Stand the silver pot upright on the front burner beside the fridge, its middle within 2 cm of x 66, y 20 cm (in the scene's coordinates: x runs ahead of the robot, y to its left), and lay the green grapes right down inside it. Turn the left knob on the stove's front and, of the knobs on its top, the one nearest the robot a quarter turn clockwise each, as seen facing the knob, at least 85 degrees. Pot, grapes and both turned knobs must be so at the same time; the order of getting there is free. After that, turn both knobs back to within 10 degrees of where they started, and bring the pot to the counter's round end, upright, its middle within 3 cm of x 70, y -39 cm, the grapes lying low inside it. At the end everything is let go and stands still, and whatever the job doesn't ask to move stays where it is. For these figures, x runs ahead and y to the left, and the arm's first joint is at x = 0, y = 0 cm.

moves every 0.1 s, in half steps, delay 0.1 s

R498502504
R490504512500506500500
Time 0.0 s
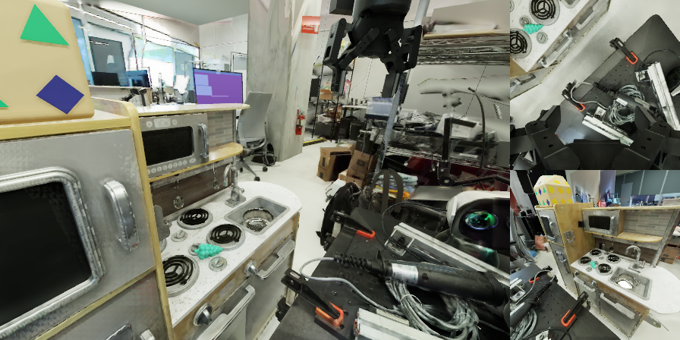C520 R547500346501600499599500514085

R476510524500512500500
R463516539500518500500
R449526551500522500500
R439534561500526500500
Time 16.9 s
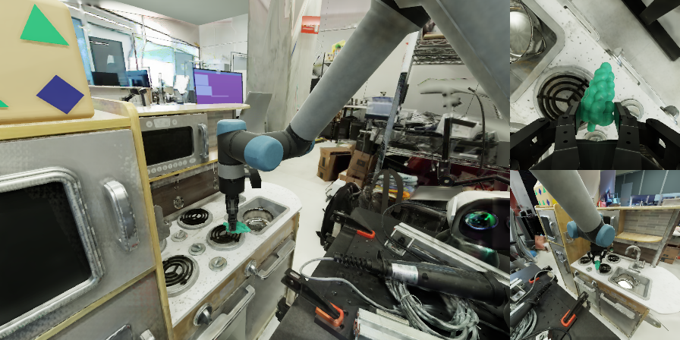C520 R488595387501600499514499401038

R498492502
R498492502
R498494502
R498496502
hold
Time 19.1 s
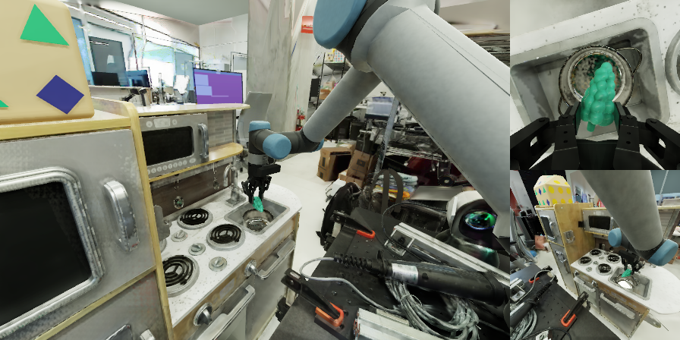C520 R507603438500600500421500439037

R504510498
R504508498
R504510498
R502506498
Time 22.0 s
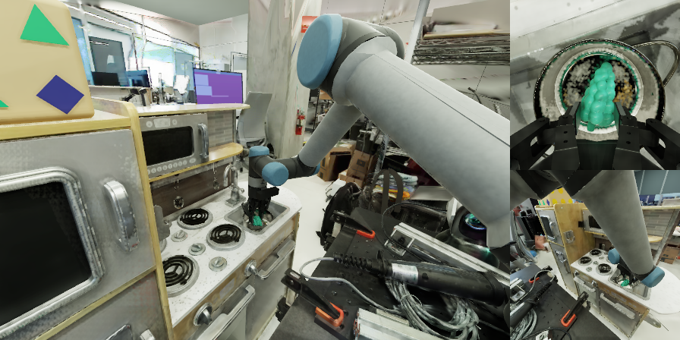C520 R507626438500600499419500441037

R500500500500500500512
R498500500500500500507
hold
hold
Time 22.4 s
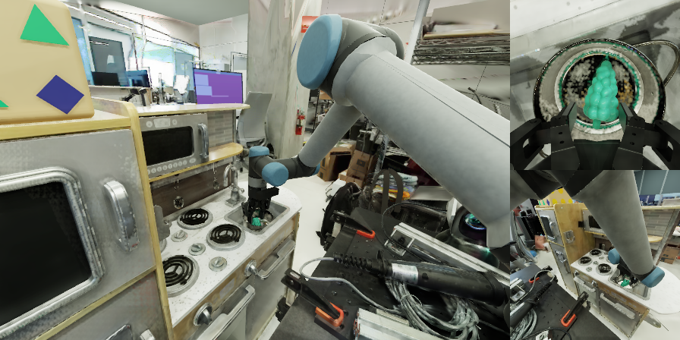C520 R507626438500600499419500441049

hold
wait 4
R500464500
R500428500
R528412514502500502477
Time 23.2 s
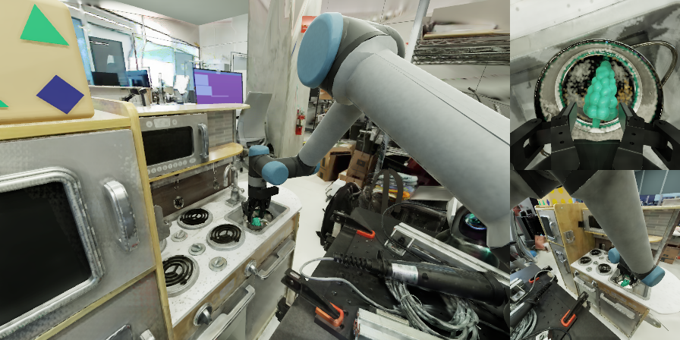C520 R507623438500600499419500441049

R558424527502500502477
R579432537502500500478
R579430537500500500493
R548452523
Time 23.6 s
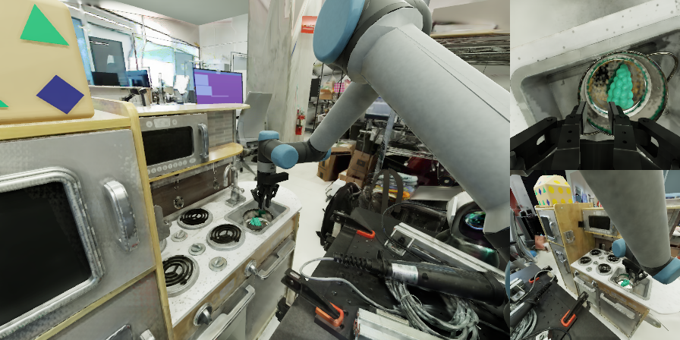C520 R517610442500600500419500441026

R522476512
R500494502
R500494502
R500494502
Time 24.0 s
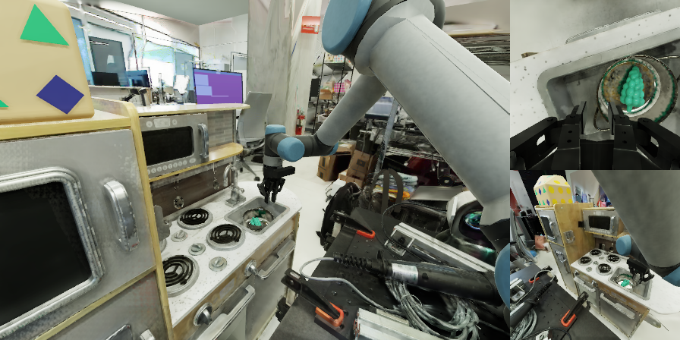C520 R522607444500600499419500441026

R500496500
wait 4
R500512502
R500524502
R500534500
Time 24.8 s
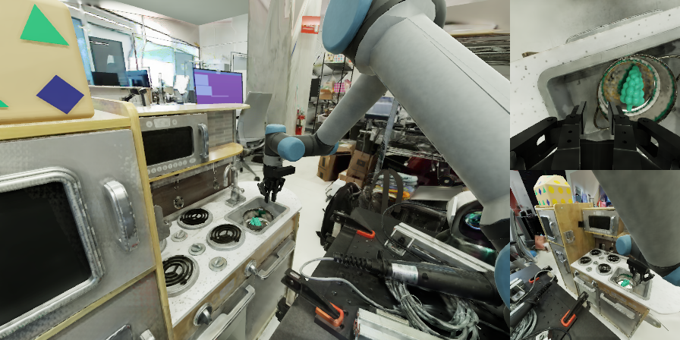C520 R522606444500600500419500441026

R500536498
R500534498
R498534500
R498536500500498500500
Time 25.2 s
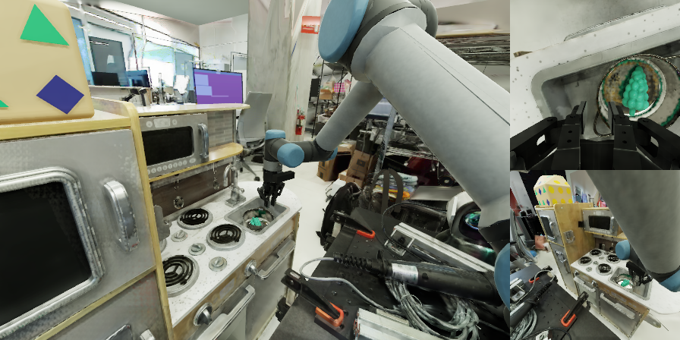C520 R522612445500600500419500441026

R498540498
R500542498
R500536498
R500530498
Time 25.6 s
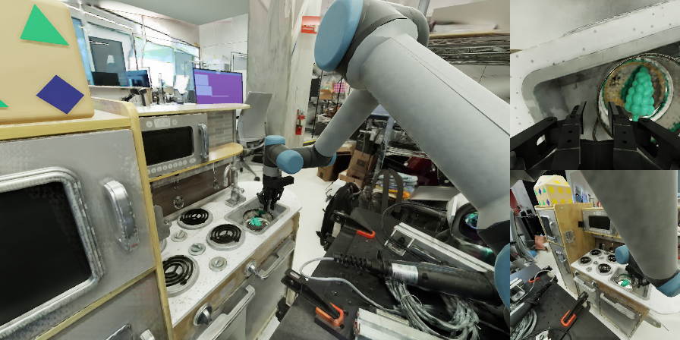C520 R522617445500600500420500441026

R500526498
R500522498
R500520498
R500514498
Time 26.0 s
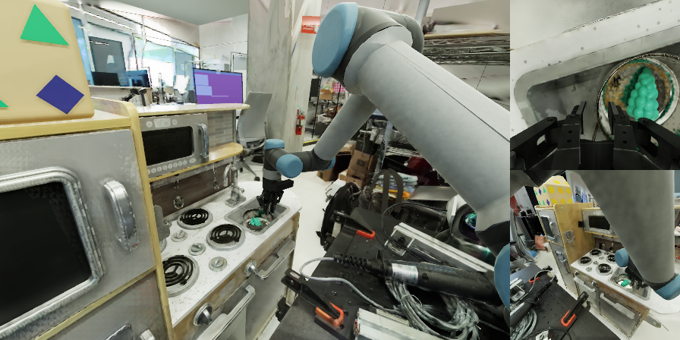C520 R522620445500600500420500441026

R500512498
R500510498498498500474
R500510498498498500474
R500506498500498500475
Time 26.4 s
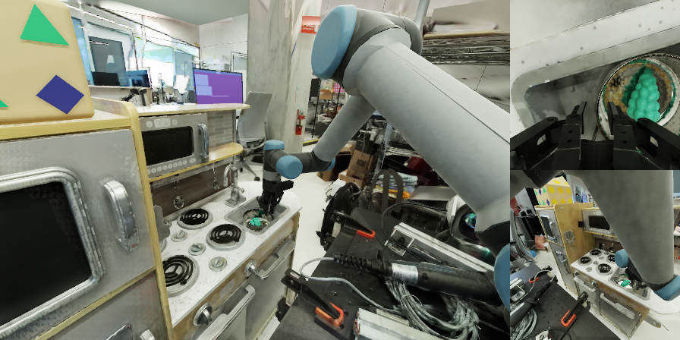C520 R522622445500600500420500440017

R500502498500500500491
R500502498500500498494
R500502498498500498494
R502502498500500500494
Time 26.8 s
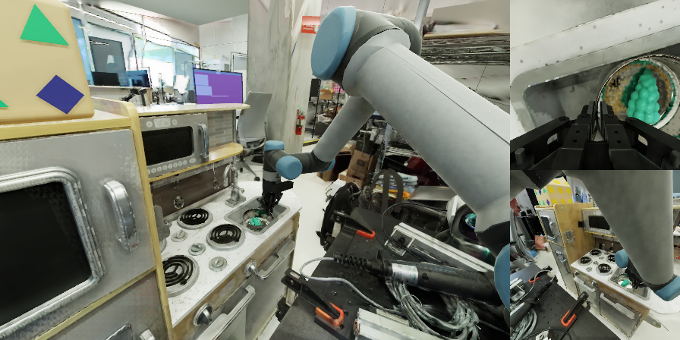C520 R521622445500600500420500440007

R502504498
R502504498
hold
R502502496
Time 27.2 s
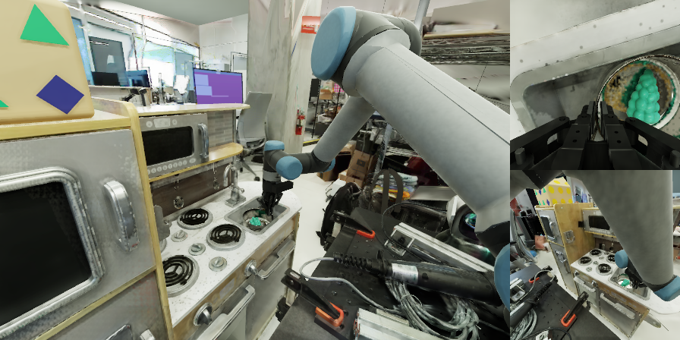C520 R521622445499600501420500440007

R502468496
R502434498
R500406498
R498400498
R494410494
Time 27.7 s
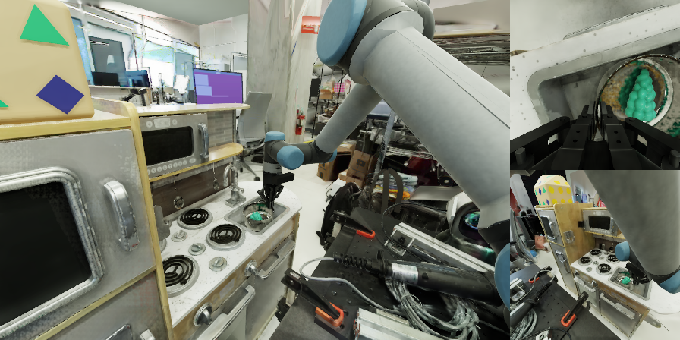C520 R522611444500600500420500440006

R490422490
R486436488
R486442486
R490462492
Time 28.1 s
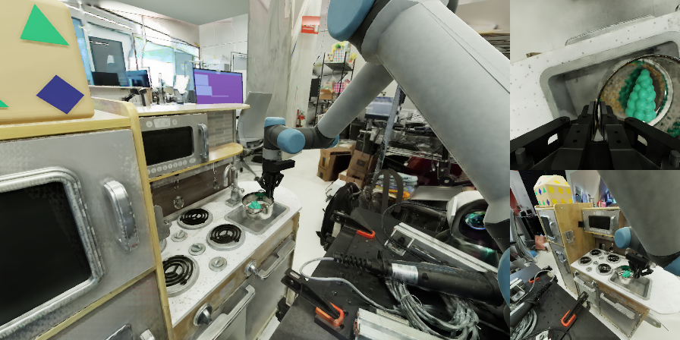C520 R520598442500600500420500440006

R496480496
R498492502
R498492502
R498492502
R500492502
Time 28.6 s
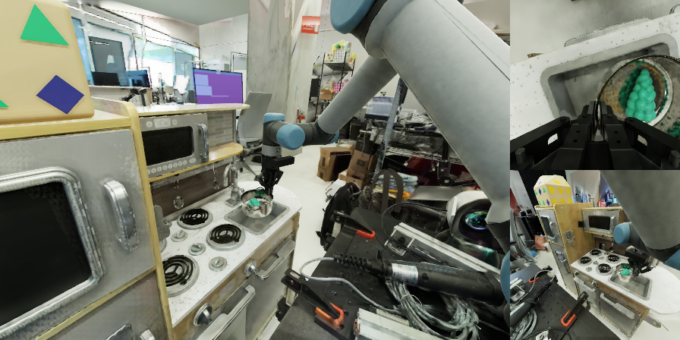C520 R519596441500600500420500440006

R500494502
hold
hold
hold
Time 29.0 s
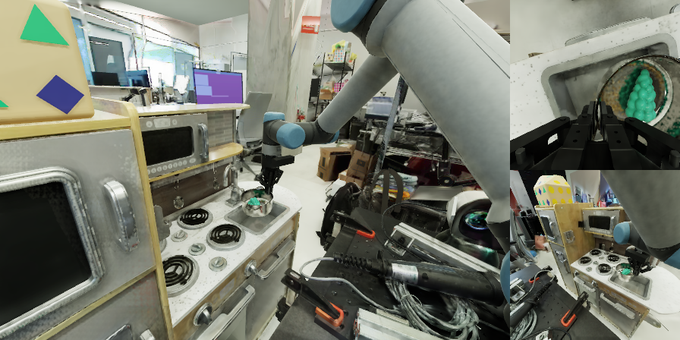C520 R519595442500600500420500440006

R480498484500496500494
R425500443500484500494
R356500384500470500494
R305500323500458500494
R289498277500450500494
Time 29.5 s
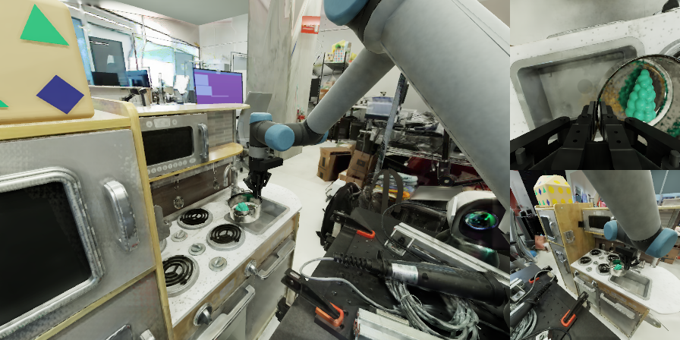C520 R502595428500600500428500431006

R366498346500466500494
R380498340500466500494
R387500326500466500494
R375500290500460500494
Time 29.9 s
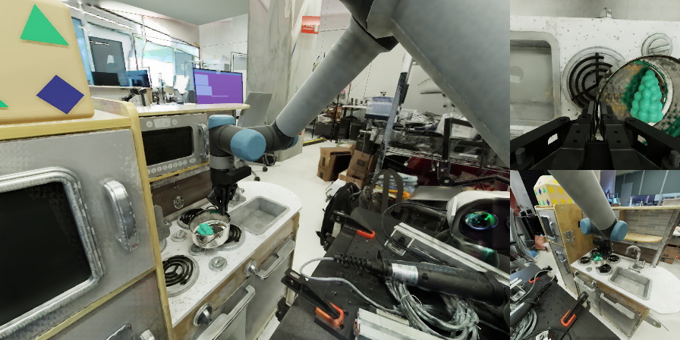C520 R475594396500600500447500415006

R426498359500474500494
R469498434500488500494
R494500484
hold
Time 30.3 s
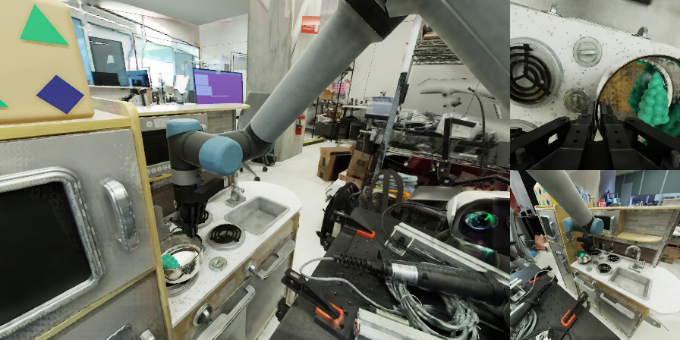C520 R461594372500600500460500408006

hold
hold
R490506502
R478510504
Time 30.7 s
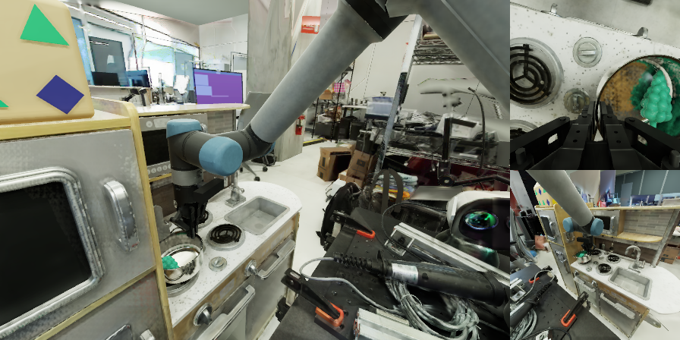C520 R461594372500600500460500408006

R470514504
R476514502
R488514500
R496514498
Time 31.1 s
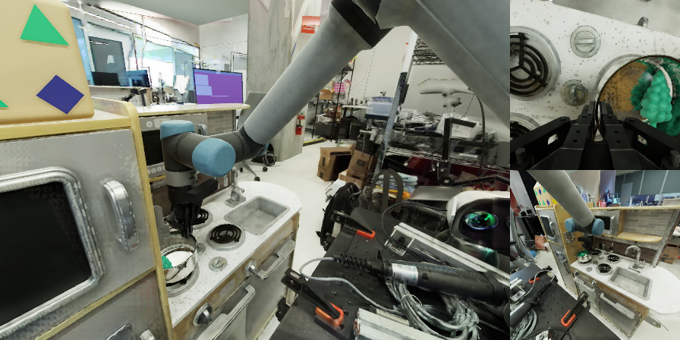C520 R457595373500600500460500408006

R500518498
R500524498
R500522498
R500518498
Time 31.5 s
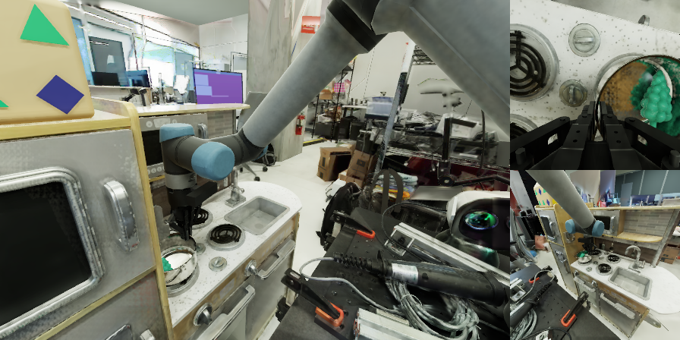C520 R457598373500600500460500408006

R500512498
R500512498
R502512498500500498516
R502510498500500498516
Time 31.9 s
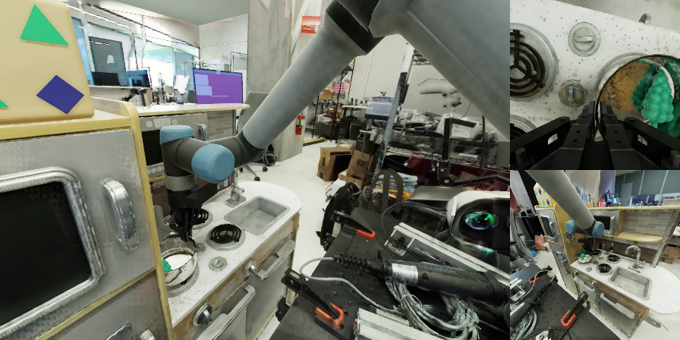C520 R457598373500600500460500408006

R502510496500500498516
R500510496498500500506
R500506498
hold
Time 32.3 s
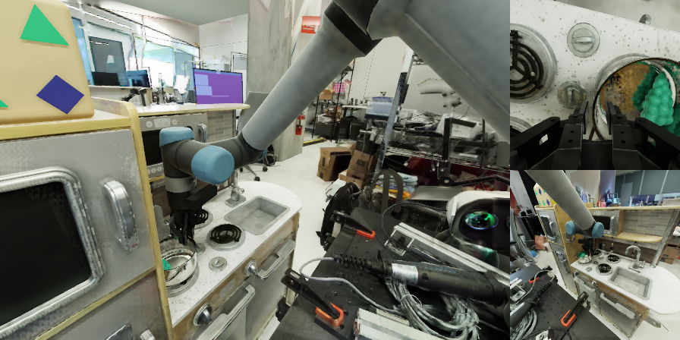C520 R457599373500600500460500408022

hold
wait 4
R500474500
R500448500
R528430496
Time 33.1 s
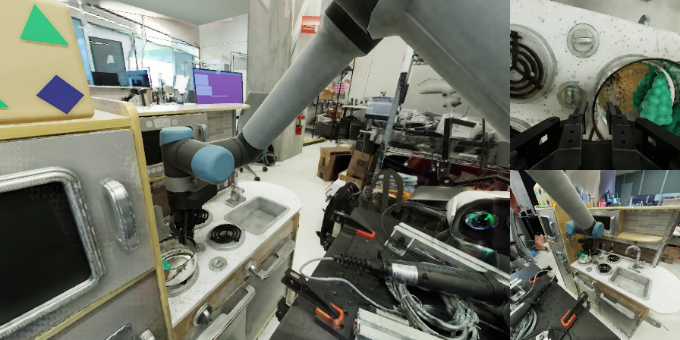C520 R457599373500600500460500408022

R556430493
R578432491
R578432491
R580434489
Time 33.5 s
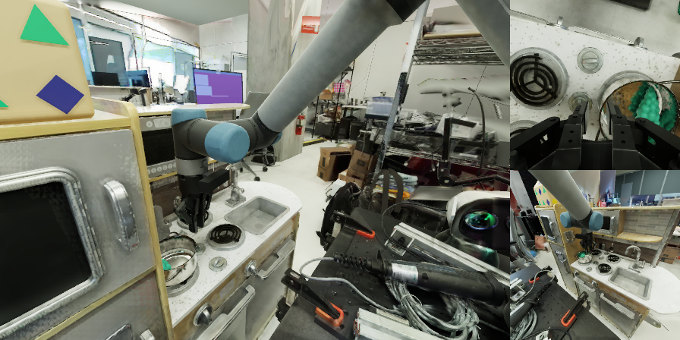C520 R467586371500600499460499408022

R580434489
R550456493502454500500
R520478498502408500500
R498494500500374500500
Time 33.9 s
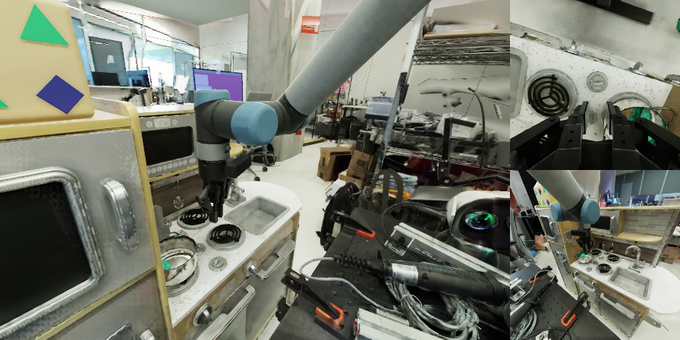C520 R479577369500600500475500403022

R500496500500376502500
R500496500500376502500
R500496500500378500500
R500494500500376500500
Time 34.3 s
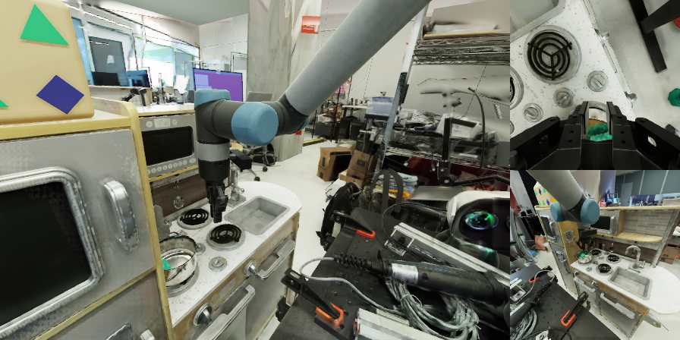C520 R479577369500600500553500415022

R500494502500378500500
R500496500500422502500
R498496500500468500500
hold
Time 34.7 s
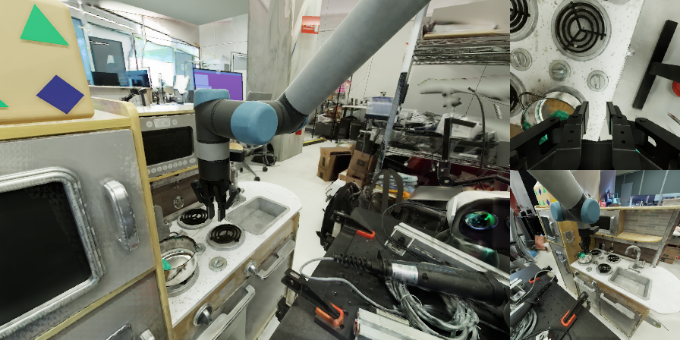C520 R479577369500600499593499463022

R500496502
hold
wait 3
R500510500
R500522500
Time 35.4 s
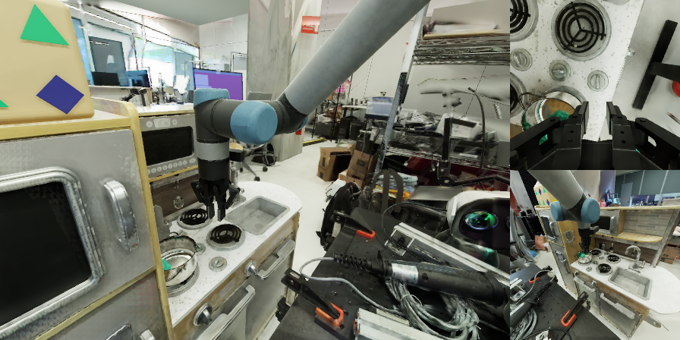C520 R479577370500600499593499463022

R500532500
R502534500
R502536498
R502538498
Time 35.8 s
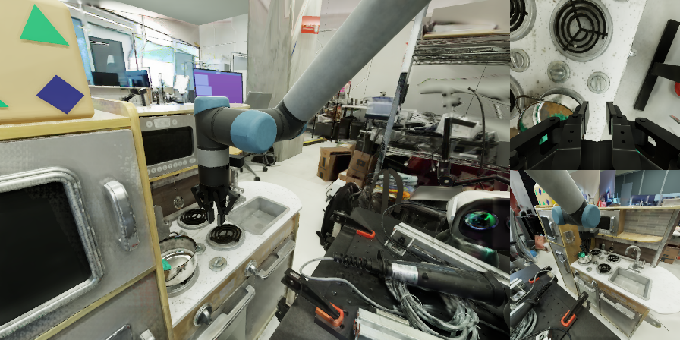C520 R479581370500600500593500463022

R502538498
R502532498
R502532498
R502534498
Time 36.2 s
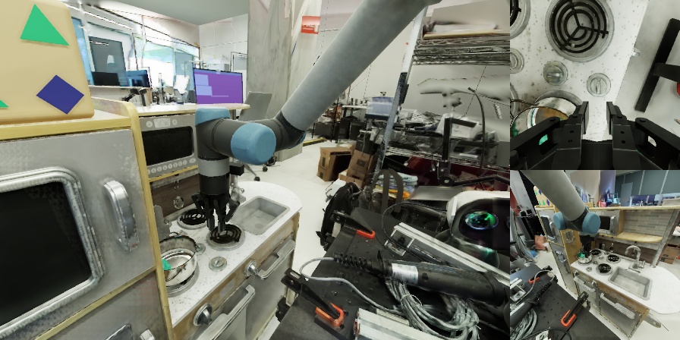C520 R479587370500600500593500463022

R502538498
R502538498
R502540498
R502540498
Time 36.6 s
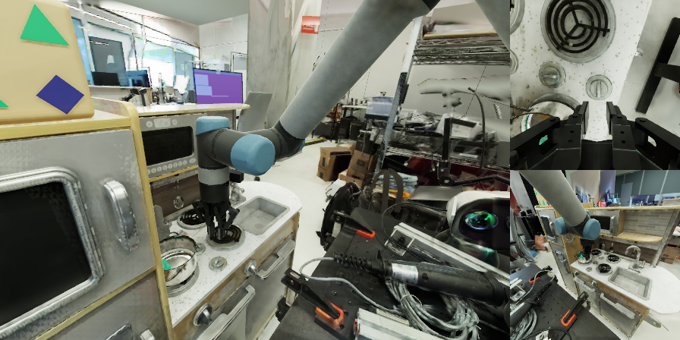C520 R479593370500600500593500463022

R504540498
R504532498
R502532498
R502532498
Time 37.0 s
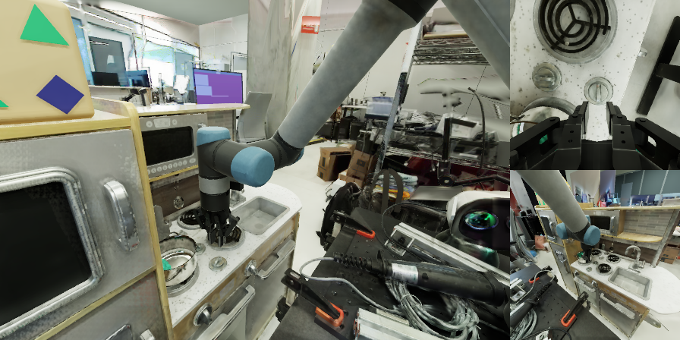C520 R479598370500600500593500463022

R502538498
R502538500
R502538500
R500538500
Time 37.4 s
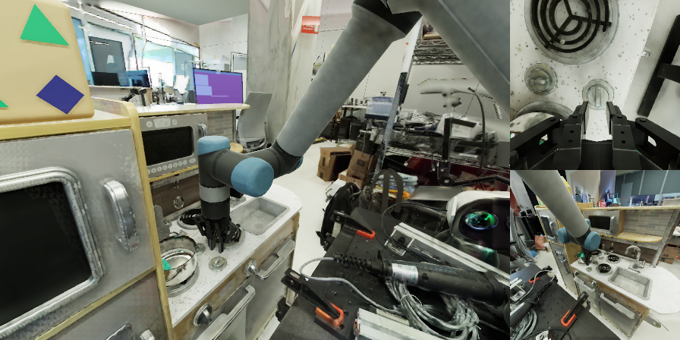C520 R479604370500600500593500463022

R500536500
R500530500
R500524500
R500522500
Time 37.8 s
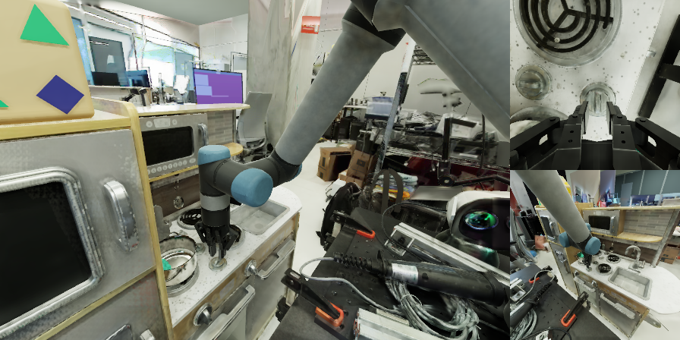C520 R479609370500600500593500463022

R500518500
R500514500
R500510500
R500508500
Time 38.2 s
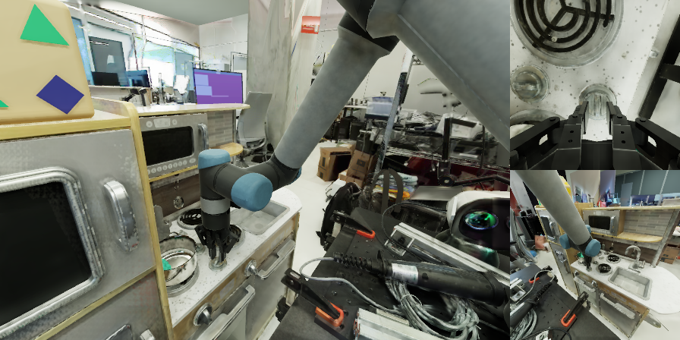C520 R479612370500600500593500463022

R500506500500500500490
R500506500500500500490
R500506500500500500490
hold
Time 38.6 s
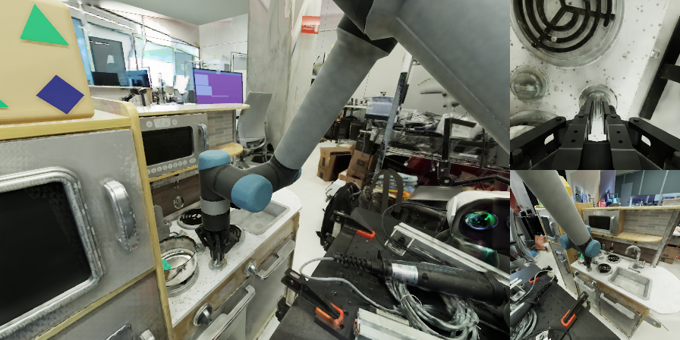C520 R479612370500600500593500463012

hold
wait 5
R500500500500542500500
R500500500500584500500
R500500500500614500500
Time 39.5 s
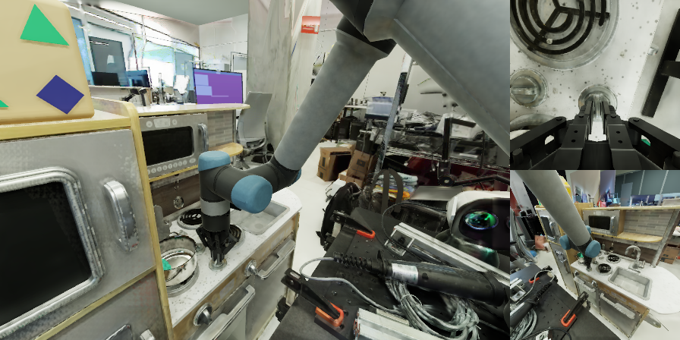C520 R479613370500600500587500450011

R500500500500612500500
R500500500500612500500
R500500500500612500500
R500500500500612500500
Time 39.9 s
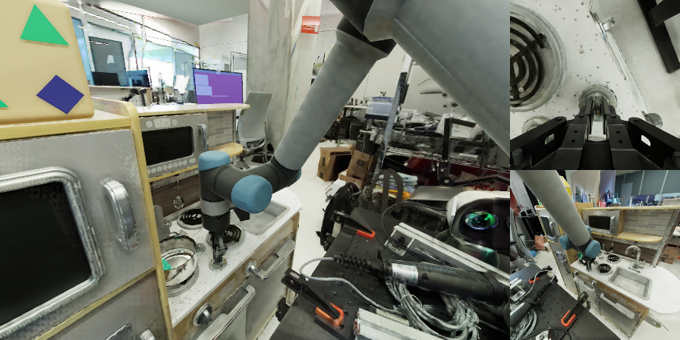C520 R479613370500600500532500405011

R500500500500612500500
R502500500500612500500
R502500500500612500500
R500500498500570500500
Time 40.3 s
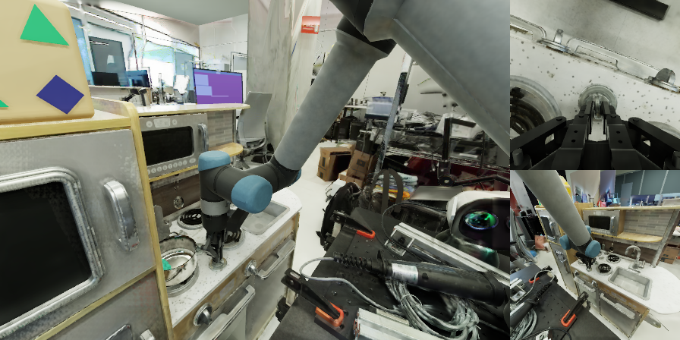C520 R479613370500600500461500408011

R500500498500530500500
R500486500500500500508
R502472500500500500508
R524448482500500500520
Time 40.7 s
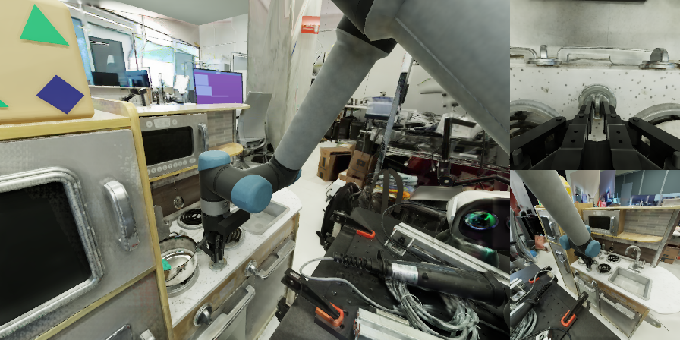C520 R479612370500600500442500419016

R545436461500500500512
R559424445500500500526
R557422439500500500515
R535446461500500500513
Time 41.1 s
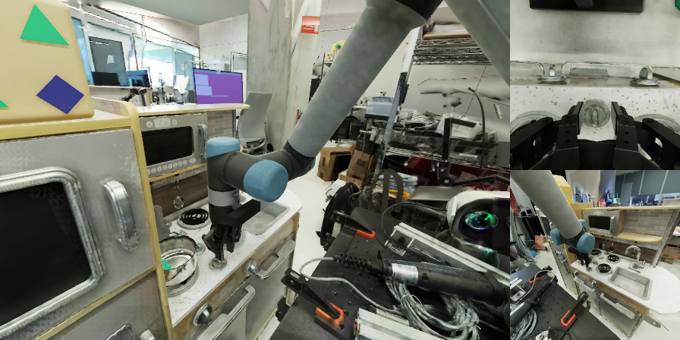C520 R487601362500600499442500419039

R514474484
R500496500
hold
hold
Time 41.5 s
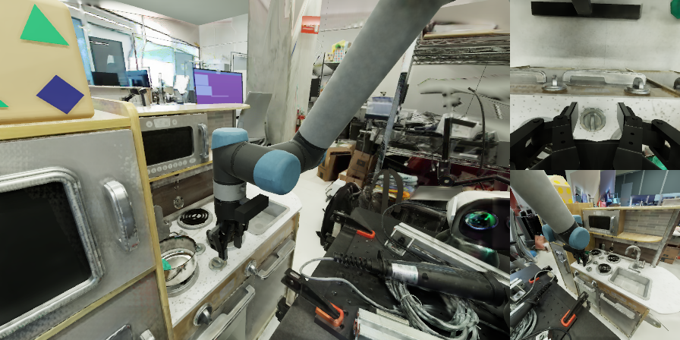C520 R490596359500600499442500419046

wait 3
R486518478502502500500
R455560433506504496500
R432598387510506494500
R440594391508504494500
R471552438
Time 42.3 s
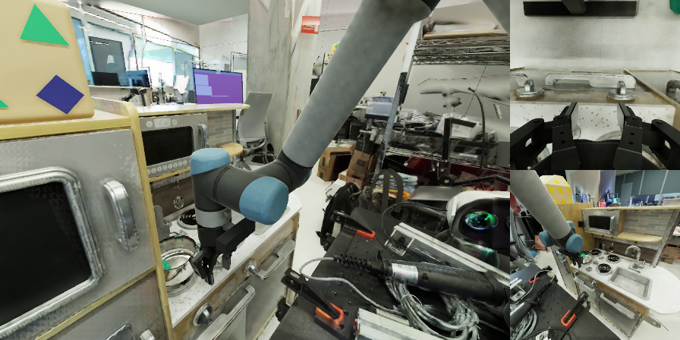C520 R483605349502600503440504420046

R492518482
hold
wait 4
R500514500
R500524500
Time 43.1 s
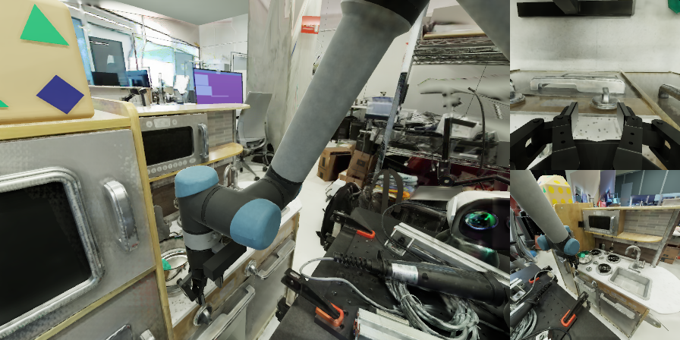C520 R479611341503600504440506421046

R500532500
R500532500
R500526500
R500526500
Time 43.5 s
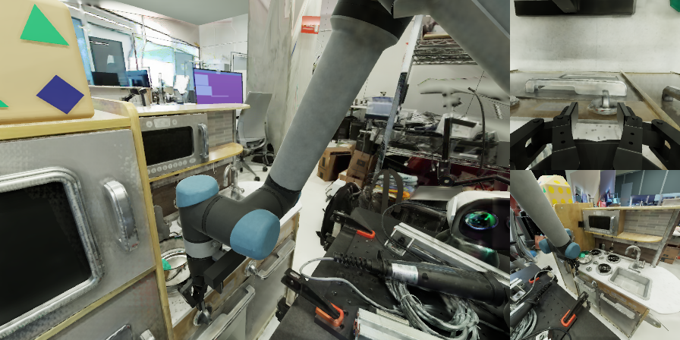C520 R479616341503600504440506421046

R500528500
R500534500
R500534500
R500526500
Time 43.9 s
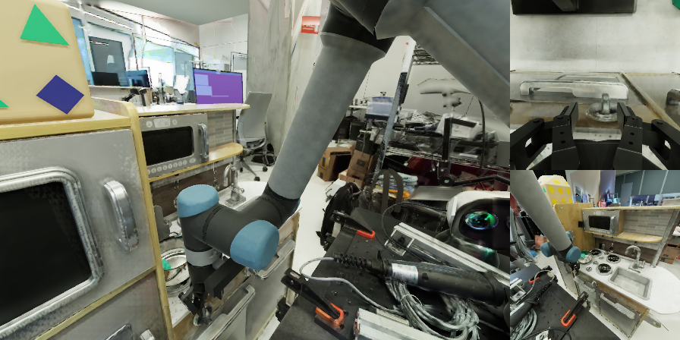C520 R479622341503600504440506421046

R502522502
R504522504
R506518508
R508512512
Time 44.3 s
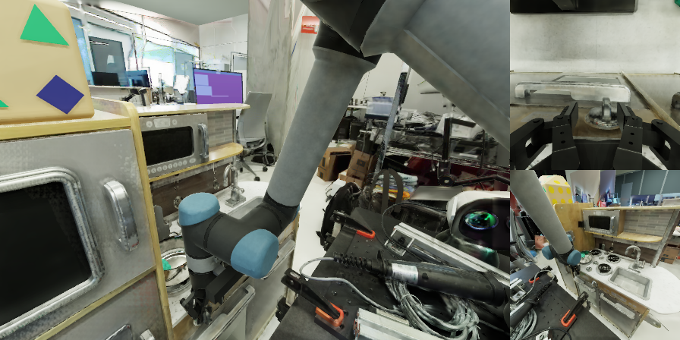C520 R480625341503600504440506421046

R510502516
R514500516
R514500516
R512502516
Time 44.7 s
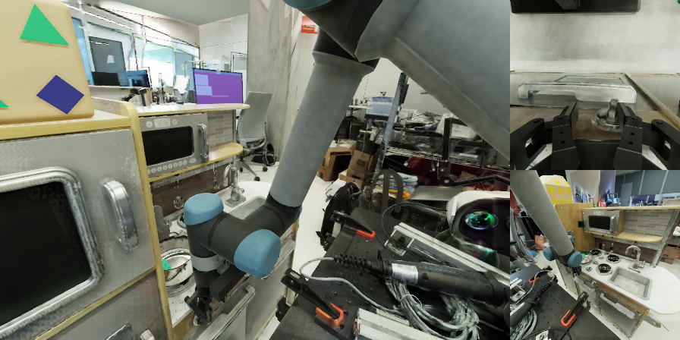C520 R482627344504600504440506421046

R510504516
R512508514
R512510512
R512512512
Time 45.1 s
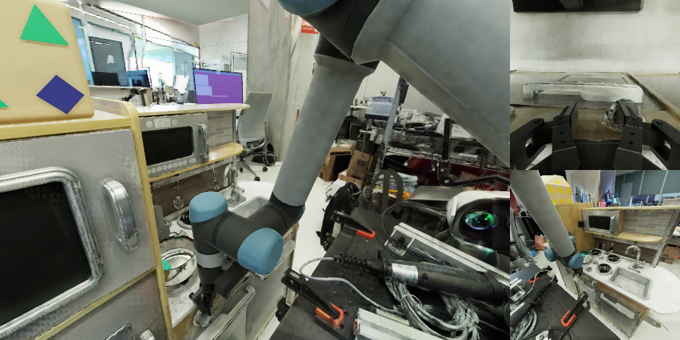C520 R483627346503600505440506421046

R510508508
R508506506
R508506504
R506506504
